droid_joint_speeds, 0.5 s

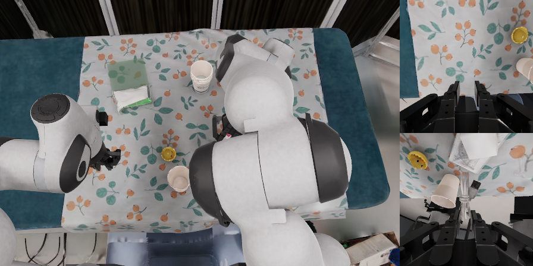R joints -131 -26 130 -125 41 89 -53, 369 -126 146, -62 45 -64, -39 -89 -24, 16. L joints -9 -32 -1 -168 -5 136 -52, 308 191 188, -2 -5 -100, 3 -100 5, 24. Camera 30 -48 1080, 38 -2 -92, -1 -100 2

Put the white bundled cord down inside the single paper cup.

[0.02, 0.00, 0.06, -0.08, 0.28, -0.19, 0.33, 1.00, 0.00, 0.00, 0.00, 0.00, 0.00, 0.00, 0.00, 0.72]
